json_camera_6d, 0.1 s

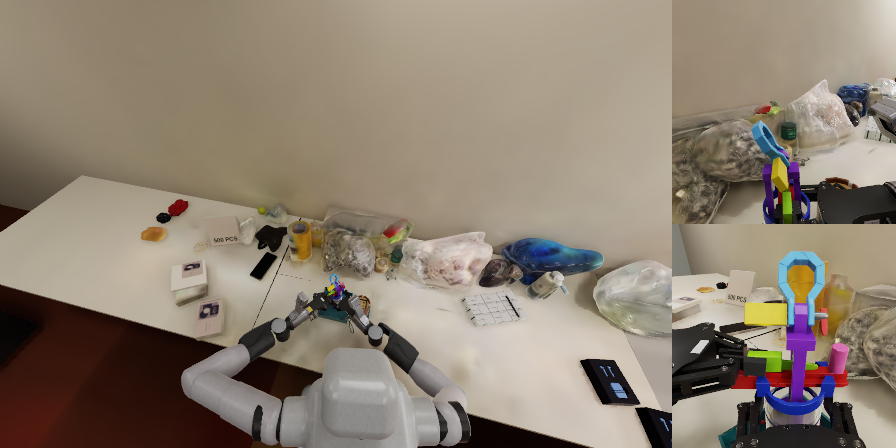R 3 339 1205, -63 -48 61, 77 -46 43, 62. L -27 323 1157, 76 -40 52, 65 58 -49, 10. Camera 1269, 2 -65 -76
{"right": {"position": [0.003, 0.339, 1.205], "rotation": [-0.079, -0.747, -0.660, 0.774, -0.464, 0.432], "gripper": 0.062}, "left": {"position": [-0.027, 0.323, 1.157], "rotation": [0.105, -0.710, -0.696, 0.646, 0.581, -0.494], "gripper": 0.010}}

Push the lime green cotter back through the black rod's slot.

{"right": {"position": [0.003, 0.339, 1.205], "rotation": [-0.079, -0.747, -0.660, 0.774, -0.463, 0.432], "gripper": 0.053}, "left": {"position": [-0.025, 0.322, 1.158], "rotation": [0.106, -0.711, -0.695, 0.647, 0.580, -0.495], "gripper": 0.000}}
